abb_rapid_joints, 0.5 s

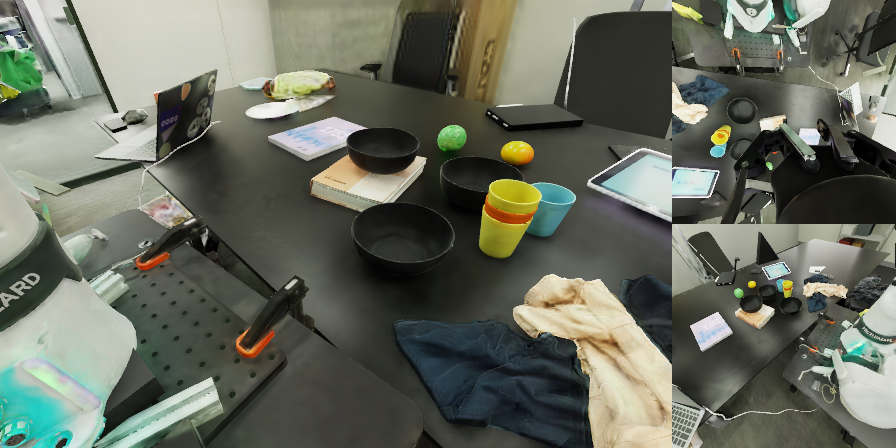R joints 4 -34 -2 -133 13 98 -1, 364 72 527, -3 26 -97, -1 97 26, 57. Camera 49 -309 407, 60 54 -59, 65 -76 -3
MoveAbsJ [4.0,-33.9,-2.1,-132.9,13.2,97.6,-1.0], vmax, fine, tool0;
g_MoveTo 57.0;

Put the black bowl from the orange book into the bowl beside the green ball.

MoveAbsJ [4.6,-23.3,3.0,-132.3,10.6,108.0,0.9], vmax, fine, tool0;
g_MoveTo 40.8;
